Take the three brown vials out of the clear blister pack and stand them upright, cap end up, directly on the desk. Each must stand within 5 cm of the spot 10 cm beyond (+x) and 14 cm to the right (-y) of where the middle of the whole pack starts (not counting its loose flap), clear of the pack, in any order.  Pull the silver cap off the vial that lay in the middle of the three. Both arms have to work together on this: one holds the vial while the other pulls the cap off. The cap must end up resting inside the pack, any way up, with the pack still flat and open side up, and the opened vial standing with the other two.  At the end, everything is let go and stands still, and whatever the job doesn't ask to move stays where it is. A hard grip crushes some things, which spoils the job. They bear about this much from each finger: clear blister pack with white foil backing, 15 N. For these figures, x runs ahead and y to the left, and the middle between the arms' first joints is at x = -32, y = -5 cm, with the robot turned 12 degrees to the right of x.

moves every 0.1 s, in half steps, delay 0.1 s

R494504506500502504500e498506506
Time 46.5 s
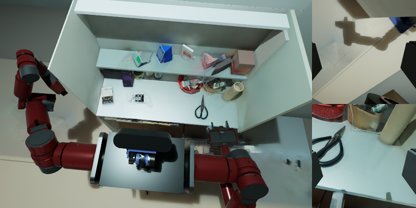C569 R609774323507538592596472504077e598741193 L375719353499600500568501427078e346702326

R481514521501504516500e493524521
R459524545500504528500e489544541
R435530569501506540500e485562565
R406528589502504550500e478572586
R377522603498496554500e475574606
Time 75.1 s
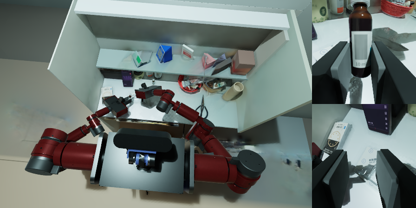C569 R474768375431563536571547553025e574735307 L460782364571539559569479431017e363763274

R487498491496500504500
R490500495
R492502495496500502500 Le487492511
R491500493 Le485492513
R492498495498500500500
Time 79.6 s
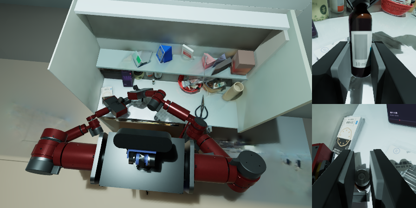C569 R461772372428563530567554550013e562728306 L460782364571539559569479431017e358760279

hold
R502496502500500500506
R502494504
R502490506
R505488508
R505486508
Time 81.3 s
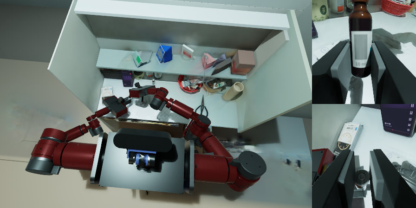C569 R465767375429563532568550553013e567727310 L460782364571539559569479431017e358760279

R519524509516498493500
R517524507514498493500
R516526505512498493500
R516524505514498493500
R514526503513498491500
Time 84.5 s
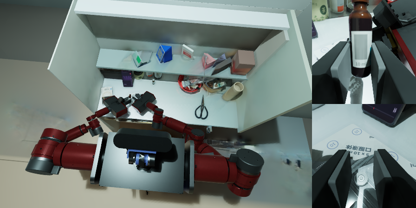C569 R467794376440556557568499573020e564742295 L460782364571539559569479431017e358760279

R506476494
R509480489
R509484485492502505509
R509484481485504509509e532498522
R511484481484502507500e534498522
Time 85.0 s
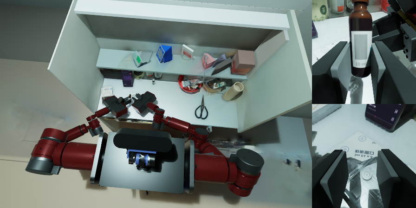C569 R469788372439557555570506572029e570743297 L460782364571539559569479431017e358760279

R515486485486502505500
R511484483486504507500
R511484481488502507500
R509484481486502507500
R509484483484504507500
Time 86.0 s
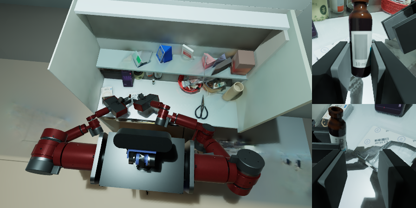C569 R471778364432563539570538561029e576741303 L460782364571539559569479431017e358760279

R485480511486504507500
R481480511484504507500
R481480509484502507500
R481478509486502507500
R481480511486504507500
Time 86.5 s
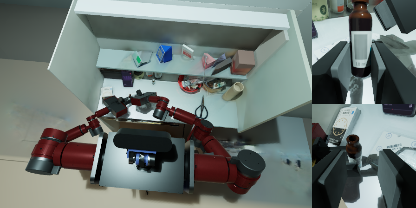C569 R466773367429563532569551552029e573736306 L460782364571539559569479431017e358760279

R488488507492502505500
R496494502
hold
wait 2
R492508503
R484516503500498500500
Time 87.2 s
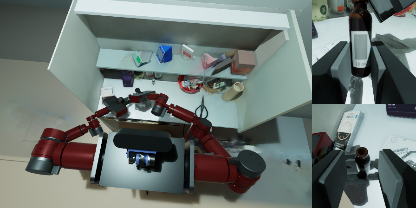C569 R464773368428563530568554550029e569733307 L460782364571539559569479431017e358760279

R482516501
R484514503
R486512503
R486510503
R488508503
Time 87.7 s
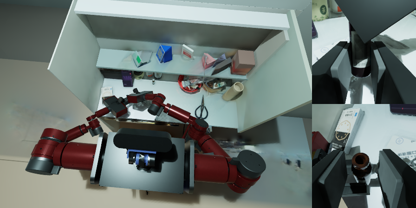C569 R460777369428563530568554551029e564731306 L460782364571539559569479431017e358759279

R492506503
R496502502 Le493494509
Le493494509
R500500500502500500483
R500500500500500500483
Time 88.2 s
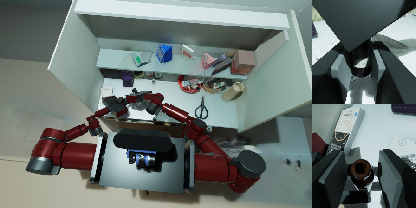C569 R459777370428563530568553551018e562729305 L460782364571539559569479431017e357759279

R500502500498500500495
R498500498500500500495
R500500498500500500495
R500500500500500500505
L500498500500500500514
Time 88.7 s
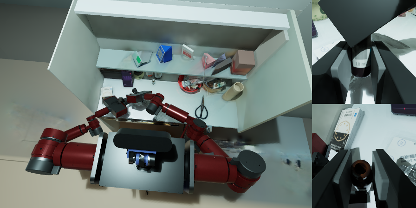C569 R459777370428563530568553551017e562729305 L460782364571539559569479431017e357759280

L500498500500500500505
L500500500500500500495
hold
hold
hold
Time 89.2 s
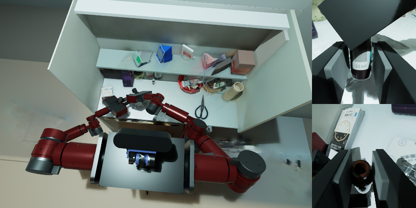C569 R459777369428563530568553551017e562730305 L460782364571539559569479431022e357759280

hold
R508504505 L496498496
R517508513 L491496493
R521506517 L496498494498498500500
R523504516 L502500498496496502500
R523504516504500498500 L506502500492494505500
R523504516508502495500e523500512 L506500502488492505500e508500526
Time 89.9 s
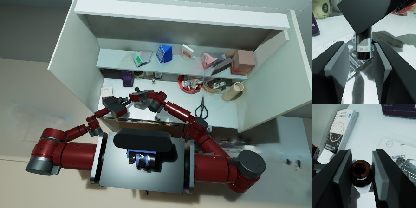C569 R464779373428563530568552552017e565730307 L459782363568543559572479434022e358759280

R523502516512502493500e527502512 L510498503486492505500e512500529
R527504518515500491500 L510500505488492507500
R523504516512500493500 L512498505490492505500
R523504516508502495500 L514500505488492503500
R523502516508502495500 L514500505490492503500
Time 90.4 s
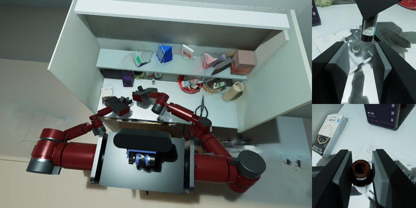C569 R470779377433563538571542556017e570731308 L461783364560554559578475443022e364761286

R523504514508500495500 L513500507490494505500
R523504514508502495500 L512502505490494505500
R523504516508502495500 L515500507492494503500e542514503
R523504514508500495500 L514502505490494503500e546514499
R525502514508500495500 L514500505490494503500
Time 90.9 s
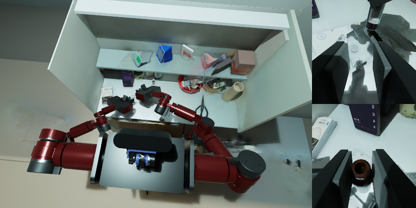C569 R476779381436563543573535559017e574733309 L464784365554562557583474451022e373763289

R523502516508502495500e507516491 L515500507492494503500
R523504516508502495500e505516490 L512500505492492505500
R521504511506500498500 L512500505488492505500e554510502
R523502514508500495500 L512500505486492505500e560508502
R523502516508502495500 L514500505488490505500
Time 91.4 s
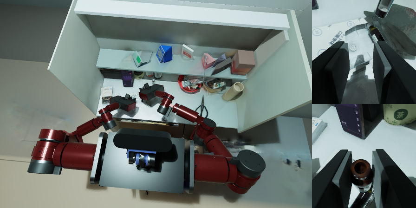C569 R482780386439562549575527561017e578736308 L466786366546571553588473460022e385764292

R523504514508502495500 L514500505488492505500
R523504514508502495500 L514500505486492505500
R523504516508502495500 L513498507488490505500e558498504
R523504516508500495500 L512498505488490505500e562498500
R523502514508500495500 L516502503486492503500
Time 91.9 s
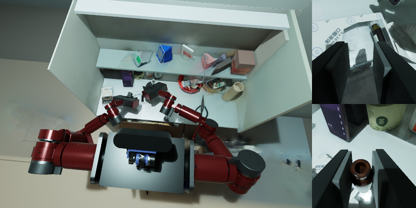C569 R487780389441561554576519561017e580737307 L469786368537579549592475470022e397763296

R525502514510502495500e507514489 L515500507488492505500
R523504514512502493500e505516488 L513500507488492505500
R521506513512502493500 L514500505488492505500e549488507
R523506514510502495500 L512502505488492505500e550488504
R523508514506500496500 L516502503488492503500
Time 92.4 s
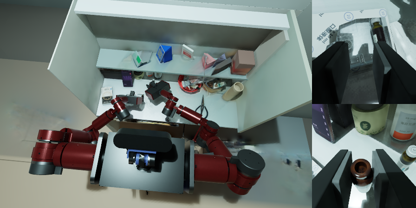C569 R494781394446558561578508562017e583740306 L472788369528587540596477482022e409760299

R521506515 L514500505490492505500
R515502509 L510498503494496502500
R513504509504502500500 L508500503494496502500
R515506511 L506502504492494505500
R515508507 L508500503492494503500
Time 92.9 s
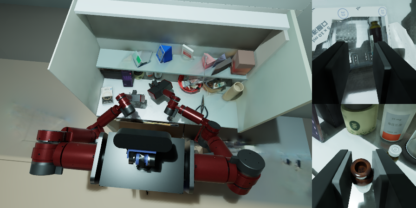C569 R498782396447557563578505562017e585741306 L474789370522591535597480490022e416756302

R515506509502500498500 L508500503492496503500
R513506509 L508500503494496502500
R513506507 L508500503494496502500
R511504507502500498500 L506500502494496502500
R509504507 L504498504496496502500
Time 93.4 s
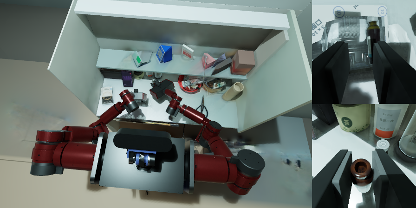C569 R501784398447557563578504562017e586741306 L476789371519593530598482495022e420753305

R508504505 L504500502496498502500
R508504505502500500500 L506500502496498502500
R508504505504500498500 L504500502496496500500
R508506503 L504500502496498500500
R506504504 L504502502496498502500e497490516
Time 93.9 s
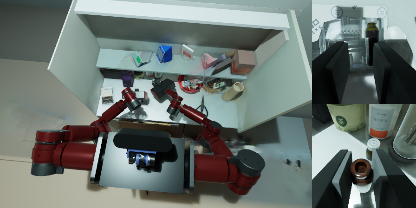C569 R503785400448556564578501562017e587741306 L477789371517595527599483498022e423751307

R504504504 Le493492517
R504502502 L500498502
R504502502502500500500 L502500502498498500500
R504502504
R506504504 L502500500498498502500
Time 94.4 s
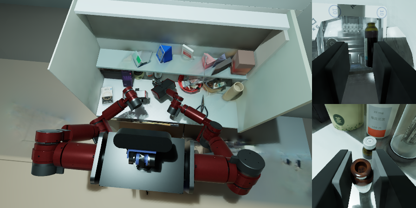C569 R504786400448555565578501562017e587741305 L477790371515596525599484500022e422749310

R504502504 L502500500
R504502502502502498500 L504500502496498500500e495490514
R504502502 Le495490516
R502502502 L498500504
R504502504 L502502502496498502500
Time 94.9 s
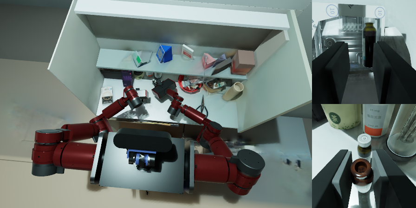C569 R505786401449555566579500562017e587742305 L478790372515596524599485501022e422747312

R504502504
R504502502 L502500502498498502500
R504502502
hold
Le495494510
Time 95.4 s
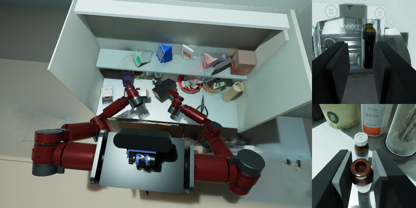C569 R505787401449555566579500562017e588742305 L478790372513597522599486502022e423746313

Le495494510
hold
hold
hold
hold
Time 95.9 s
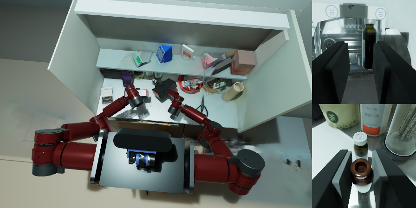C569 R506787401449555566579500562017e588742305 L478790372513597522599486503022e423746313

hold
hold
hold
R500504500502500500500 L500506500
R500510500 L500514500498500500500
R500512498 L500516498
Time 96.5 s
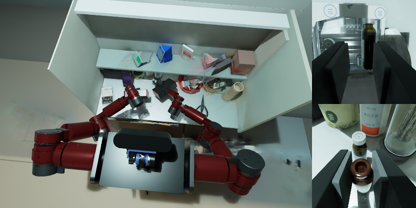C569 R506787402449555566579499562017e588742305 L478791372513597522599486503022e422746313

R498510498 L500514498
R498508500 L500514498
R498506500 L498514500
R500504500 L498510500
R500504498 L498506498
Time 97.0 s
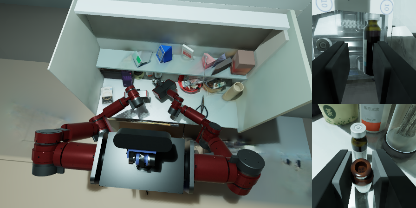C569 R506789402449555566579499562017e586742304 L478794372513597521599486503022e422747313

L492504499e488500507
L486502499e484502507
R500500500500500498514 L480502499
R500500500500500498508 L482504499
L484504499
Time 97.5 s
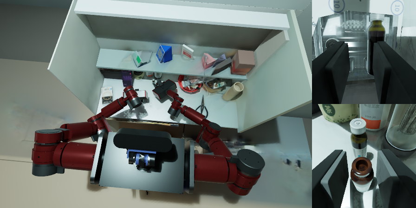C569 R506790401449555566579498562027e587743304 L475794372513597521599486503022e419748313

L482502497
R504494494 L484502497
R509488487 L488502499
R509494491 L494500500
R508492493 L498494500
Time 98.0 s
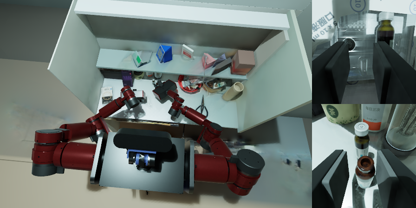C569 R507788400449555566579498562026e589743304 L472795372513597521599486503022e416749313

R509484491 L500486500
R509486491 L506490500
R508490493 L512496501
R506490496 L512498501
R504492498 L512498499
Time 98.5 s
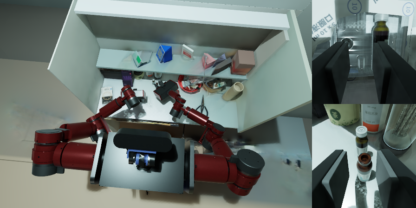C569 R508785398449555566579498562026e593744303 L473793372513597521599486503022e417748313

R504492498 L510498499
R504492498 L510498499
R504494498 L508498499
R504494498 L508498501
R504494498 L508498501
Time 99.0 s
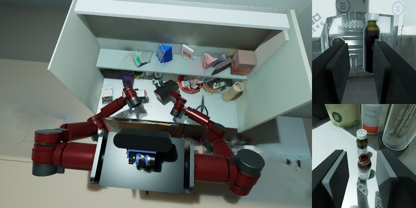C569 R509783397449555566579498562026e594744303 L475793372513597521599486503022e419747314

R504496498 L506498500
R502496500 L506498500
L504496500
L502494500
L502496500
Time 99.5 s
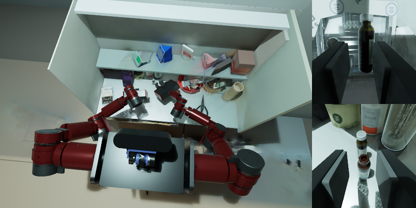C569 R509782397449555566579498562026e595744303 L476792372513597521599487503022e420747314

L504496500
L502494500
L502494500
L504496500
L502496500
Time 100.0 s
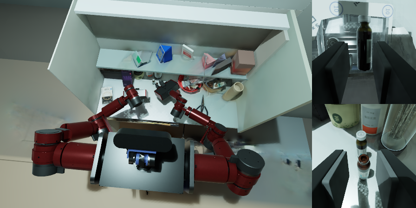C569 R509782397449555566579498562026e595744303 L477791372513597521599486503022e420746314

L502494500
L502496500
hold
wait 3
R500500498500500502504 L502508500
R498498498498500502500 L502516500
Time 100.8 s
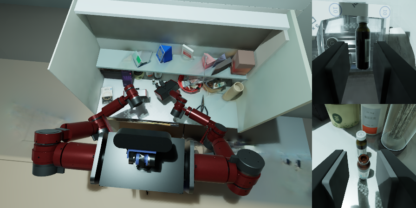C569 R509782397449555566579499562028e595744304 L477791372513597521599486503022e421746314

R498500498496500502500 L500518500
R496496496496500502500 L498516500
R496496496494502502500 L498512498
R496496496494502504500 L496510498
R494494496494500504500 L496510500
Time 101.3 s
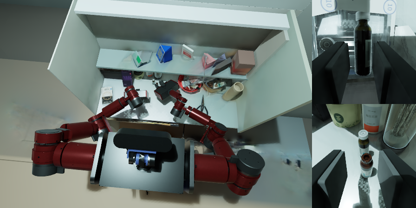C569 R509781396448557564579504561029e595743304 L477794372513597521599486503022e420747314

R494496496494500504500 L494508500
R494494496494502504500 L494508498
R494494494494502504500 L496508500
R492494495494502504500 L498508500
R494494494492502505500 L498508500
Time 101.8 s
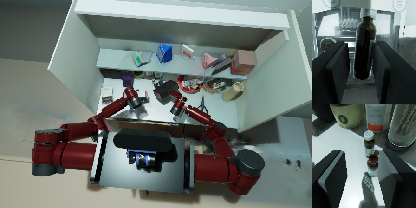C569 R507781394447559561580510559029e594742305 L477796372513597521599486503022e419748313

R492494495490502505500 L498504500
R492494497492502505500
R492492497492500505500 L500500500500500502490
R494494494490502507500 L500502500500500502490
R494492494492502507500
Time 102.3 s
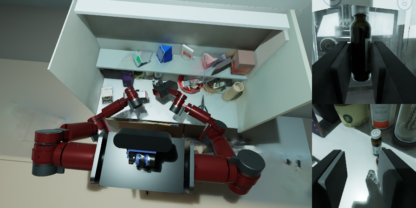C569 R506779393446562557580519557029e593740307 L476797372512597521599487503017e419748313

R491492493492502505500
R492492495490502505500
R490492495490502507500 L500500500500500500506
R492492495490502507500 L500494502492500501500
R492494495490502507500 L500490506484500499500
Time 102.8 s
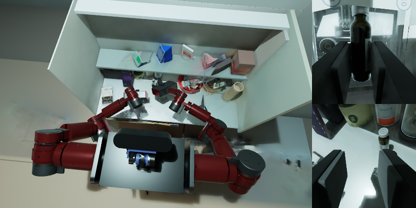C569 R503778391443564552580528553029e592739308 L476797372512598518599487503017e420745315

R492492495490502507500 L501484510476500498500
R491492493488502507500 L501480508468500500500
R490492495490504507500 L503478508468500500500
R490492495490504505500e486502497 L503478508470500498500
R489492493488502507500 L502484494484500499500
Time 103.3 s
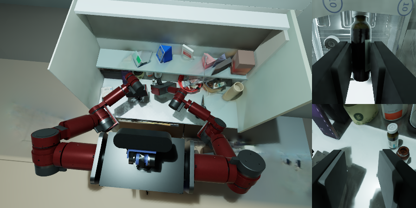C569 R502776390441566547580537548029e591738309 L476794372513599492599488507017e425733324

R487490491489502509500 L501488482
R491492493488502507500 L503490486508506493500e473540490
R489492493488502507500 L502480498515512487500e461546489
R490492495488502507500 L498482504515512489500
R490492495488504507500 L504484504513510491500
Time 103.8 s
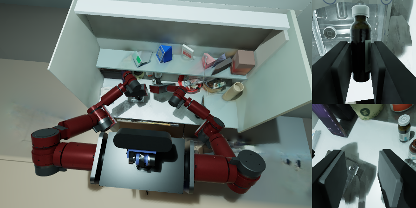C569 R499775387438567540578548540029e588737310 L477788371519598496598481499017e421736323

R489490493488504507500e486502497 L504486506517514487500
R489490491488502507500e484504495 L504488506521518482500
R487492491489502509500 L502492502523518484500
R489492493487504509500 L502492502523520484500
R489492493486504507500 L502490504521520482500
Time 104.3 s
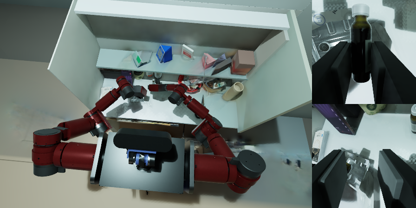C569 R496773385435567534576557533029e586736310 L479784372533594509593470480017e414744319

R489490493488502507500 L504488506521518482500
R494494496494502504500 L500496502511510491500
R494494498494502504500 L500496500512508493500
R492494495490502505500 L506488504517512489500
R494494494492502505500 L502494502513512491500
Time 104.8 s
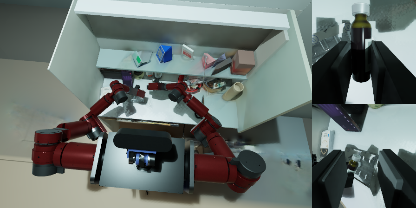C569 R494771383432567529573564525029e584735311 L481781373547586520584463460017e406750315

R494494494492502505500e486504495 L500494504511510491500
R494496496492502505500e484504495 L502492504511510491500
R490494495492502507500 L502492502511510491500
R494496496494502504500 L502494502511508491500
R496496496494502502500 L500496502510508493500
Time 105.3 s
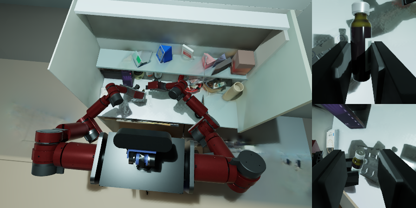C569 R493770382429566526571568519029e582735310 L482778374557578525576461448017e401753312

R496496496494502502500 L500496502508508495500
R496496498496502504500 L500496502508506495500
R496498498496500504500 L500496502508506495500
R496498498496500502500 L500496502506506496500
R498496498496502502500 L502496502506504496500
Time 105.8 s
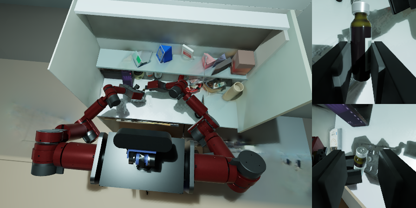C569 R492769381428566523569570516029e581734311 L482777375562574526570461440017e398755311

Re490504495 L500498500504502496500
R498498500496500502500e488504495 L500498500504504496500
R494498496 L500496502506504498500
R496496498498502502500 L500498502506504498500
R496498498496502502500 L502498500506506496500
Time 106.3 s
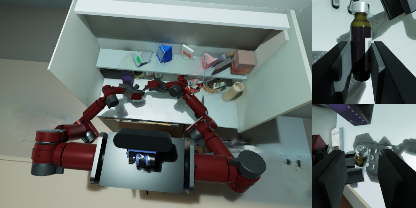C569 R491768381427565522568572513029e579734310 L483776375566570527567462436017e396755310

R496500498 L500496500506504496500
R498498498496502502500 L500496502506504496500
R498496498 L502498502506504496500
R498498498496500502500 L500498502504504498500
R498498498 L500498500504504498500
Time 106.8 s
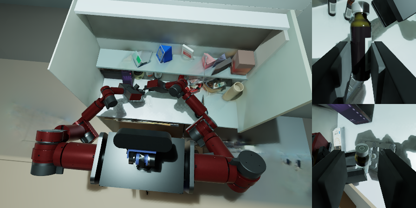C569 R490768380426564520567574510029e579734310 L483775375570566527562462432017e394756309

hold
hold
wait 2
R492506505
R485514511498502500500
R483514509
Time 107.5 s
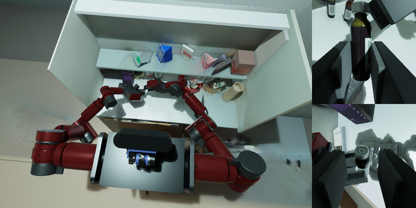C569 R489770381426564520567574508029e577733311 L483775375571565528562463431017e393756308

R482510505
R484510505
R486510503
R490508501
R492506501
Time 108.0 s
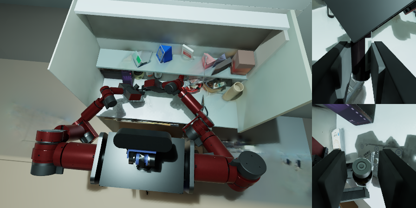C569 R485773382426565520567574508029e573730311 L483775375571565528562463431017e393756308

R496502500
hold
R500500502500498500483
R500500502498500500483
R500500500500500500495
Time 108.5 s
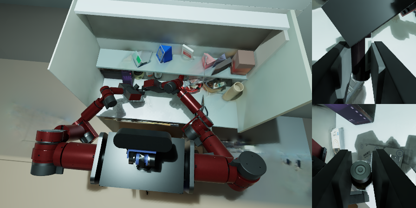C569 R485773383426565519567574508017e572729311 L483774375571565528562463431017e393756308

hold
hold
R500500500500500500505 L500500500500500500514
L500500500500500500505
L500500500500500500495
